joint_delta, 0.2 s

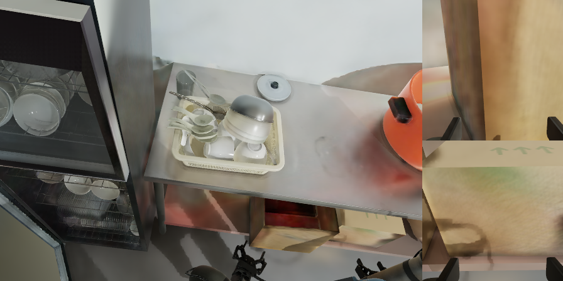R joints -170 -195 -101 63 139 -45, 143 -709 -370, 82 -27 -50, -31 -95 0, 88. L joints -143 -224 -38 73 101 -2, 314 -253 -460, 73 -67 -14, -68 -74 0, 88. Camera 33 172 937, 53 -20 -82, -21 -97 11

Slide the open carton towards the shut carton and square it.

R501502500500499500500 L500502498501500499500
